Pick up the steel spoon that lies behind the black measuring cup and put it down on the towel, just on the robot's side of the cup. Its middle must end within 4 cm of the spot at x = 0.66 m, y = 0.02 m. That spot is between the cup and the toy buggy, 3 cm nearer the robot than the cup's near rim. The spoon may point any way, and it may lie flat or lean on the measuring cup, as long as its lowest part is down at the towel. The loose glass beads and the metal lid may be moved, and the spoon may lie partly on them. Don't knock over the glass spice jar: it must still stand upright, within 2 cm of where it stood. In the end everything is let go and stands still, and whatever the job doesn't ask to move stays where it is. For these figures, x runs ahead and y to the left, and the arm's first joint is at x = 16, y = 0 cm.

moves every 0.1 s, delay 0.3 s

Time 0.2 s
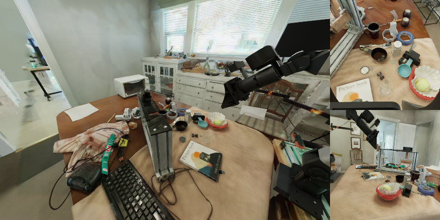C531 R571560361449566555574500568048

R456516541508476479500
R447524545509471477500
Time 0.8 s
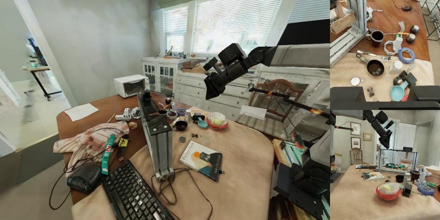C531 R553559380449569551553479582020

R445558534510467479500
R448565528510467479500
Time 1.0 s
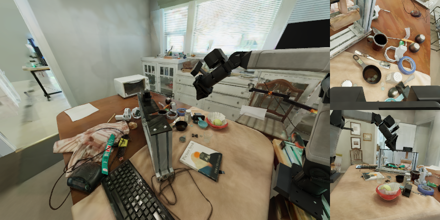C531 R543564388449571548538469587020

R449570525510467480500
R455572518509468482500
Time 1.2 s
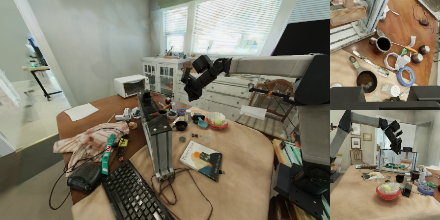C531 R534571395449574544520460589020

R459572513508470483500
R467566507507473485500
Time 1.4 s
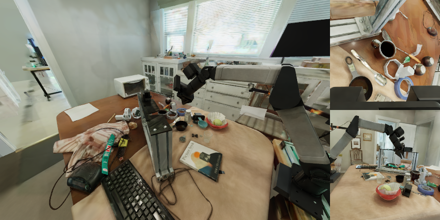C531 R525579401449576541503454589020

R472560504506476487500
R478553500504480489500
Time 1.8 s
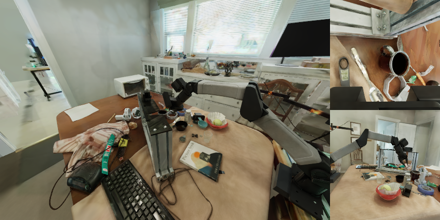C531 R513598406450580535472448580020

R488543495501487493500
R491535494500491494500
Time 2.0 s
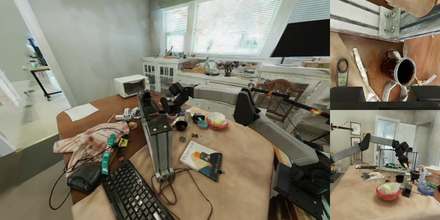C531 R509603407451580533463446576020

R495529493498494495500
R497524492497496496500
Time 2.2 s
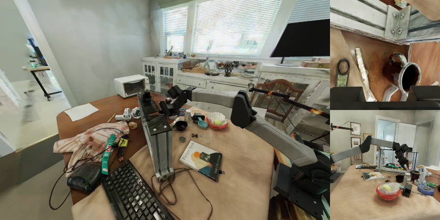C531 R508607408451581532457446572020

R498523493497497497500
R499525492497497497500
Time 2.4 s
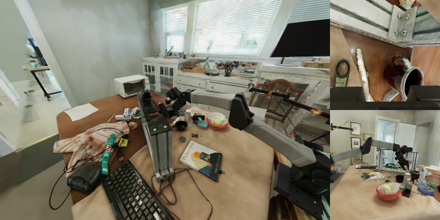C531 R507610408451581531453445570020

R500526492496497496500
R502527491496498496500
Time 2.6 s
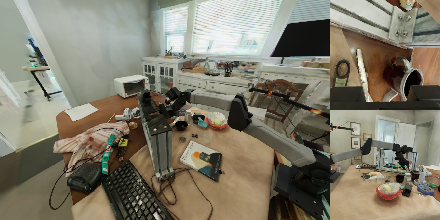C531 R506609408451581531453445569020

R501519493497498497500
R500510496
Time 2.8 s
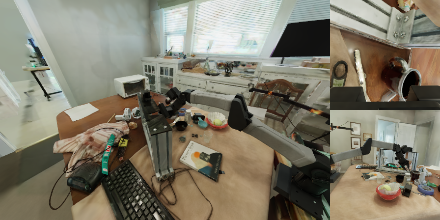C531 R506610408450581531452444568020

R501503498
hold
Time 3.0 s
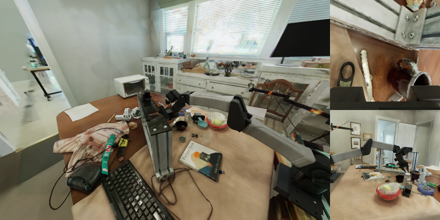C531 R506614407452583529450447569020

hold
hold
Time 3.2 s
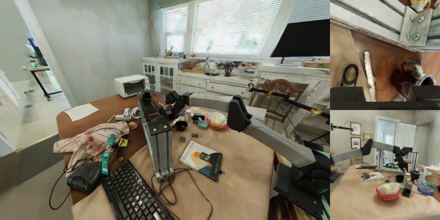C531 R506615406452583527449448569020

R500509499
R499517498499500498500
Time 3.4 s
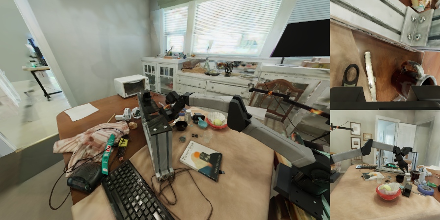C531 R506615406452584527449448569020

R503521495497500496500
R500515497
R498506500500500500500
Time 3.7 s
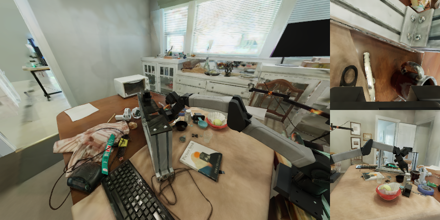C531 R506618406452584527449448569020

R499504500
R501506499499500499500
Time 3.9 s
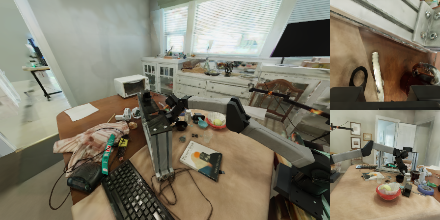C531 R507623404455586525447452570020

R500508499
R500508499
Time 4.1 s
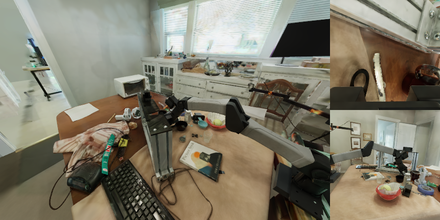C531 R507624404455586525447452570020

R501507499499500499500
R501506499
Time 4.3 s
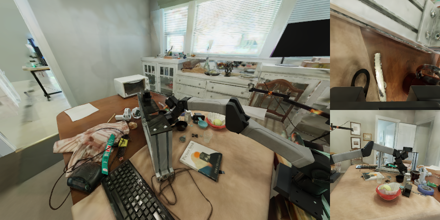C531 R507625404455586525447452570020

R501509499499500498500
R501509498
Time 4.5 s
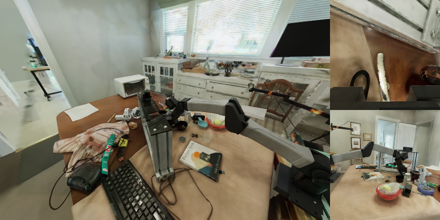C531 R507626404456586524447453570020

R501508499
R502508499
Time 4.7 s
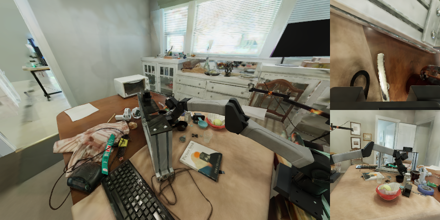C531 R507626404456586524447453570020

R502508499
R502508499
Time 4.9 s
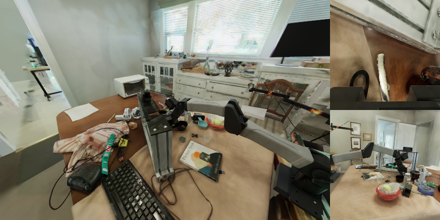C531 R507626404456587524446453570020

R502507499
R503507499
R503506499
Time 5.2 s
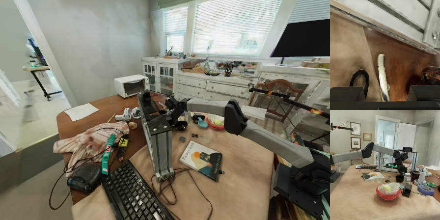C531 R507626404456586524446453570020

R503506499
R503506499
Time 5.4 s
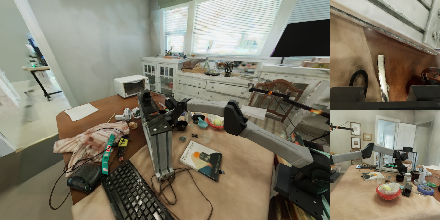C531 R506627404456586524446453570020

R503506500
R503506500
R502507502500501500500
R501509503
R500510505501501500500
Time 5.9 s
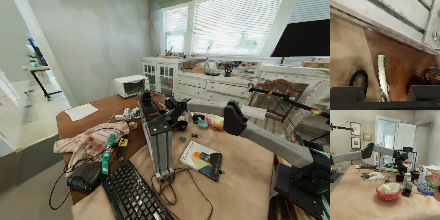C531 R506627404456587524446453570020

R499510507502501501500
R498510509503501502500
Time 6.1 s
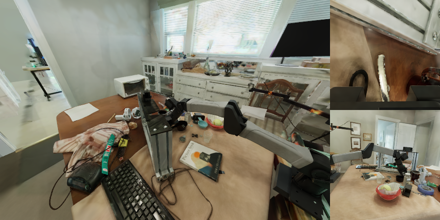C531 R506627404456587524446453570020

R497511510503500502500
R501511507502500500500
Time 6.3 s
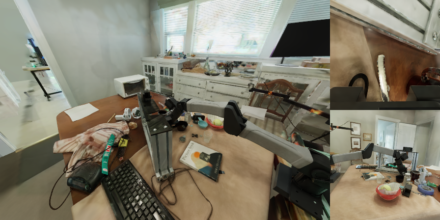C531 R506627404456587524446453570020

R500510508502500501500
R500511506
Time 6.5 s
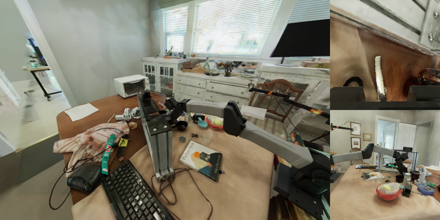C531 R505627405454585526448450569020

R502510504
R504510503
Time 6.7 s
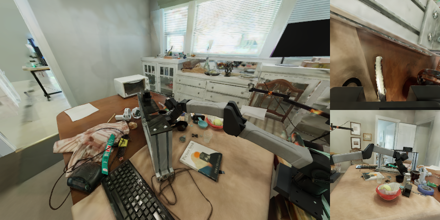C531 R504627406453584526448449569020

R504510502
R504510502
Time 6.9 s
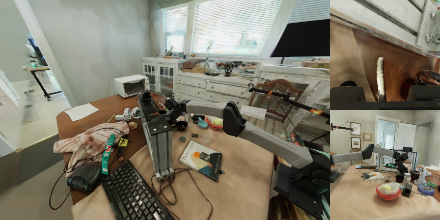C531 R503627406452583527449448568020

R505510502
R505510502
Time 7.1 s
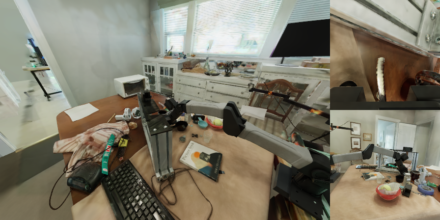C531 R503627406452583527449448568020

R506508501
R507506501
R507506501
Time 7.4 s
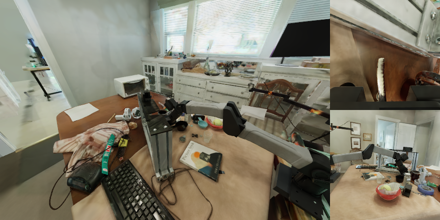C531 R503628407451583528449447567020

R507506501499501498480
R506506501499501498480
